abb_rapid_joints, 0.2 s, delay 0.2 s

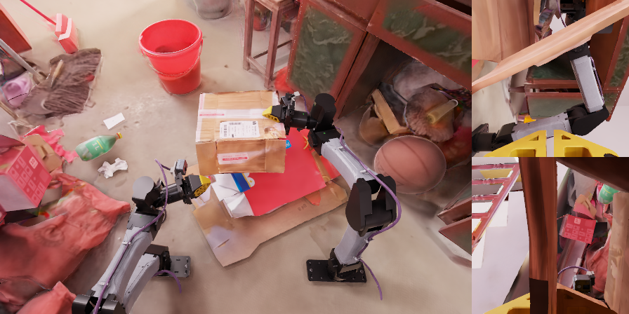R joints 14 105 85 20 -66 92, 429 -49 359, 17 99 0, -3 1 -100, 3. L joints -7 44 23 20 61 -91, 214 138 284, 38 -93 0, 1 0 100, 0. Camera -115 21 966, 53 3 -85, 3 -100 -2
T_ROB_R: MoveAbsJ [14.0,105.3,85.1,20.3,-66.3,92.3], vmax, fine, tool0;
T_ROB_R: g_MoveTo 2.9;
T_ROB_L: MoveAbsJ [-7.2,43.9,23.5,20.4,61.0,-90.6], vmax, fine, tool0;
T_ROB_L: g_MoveTo 0.0;

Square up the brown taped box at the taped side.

T_ROB_R: g_MoveTo 0.0;
T_ROB_L: MoveAbsJ [-20.1,53.8,25.6,27.5,40.4,-90.1], vmax, fine, tool0;
